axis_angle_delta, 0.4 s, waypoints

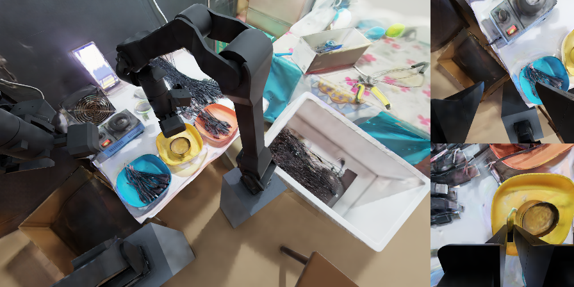R 279 -63 54, -14 0 -99, -98 10 14, 6. L 246 178 163, 17 -2 -99, -31 -95 -3, 75. Camera -68 -3 509, 42 -28 -87, -55 -83 0

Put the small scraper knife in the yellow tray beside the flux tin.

right position: -0.7 -0.1 -3.3; rotation: 0.41 0.67 0.62 0.4; gripper: 0.0
left position: 0.0 0.0 0.0; rotation: 0.30 -0.78 0.55 0.1; gripper: 7.7
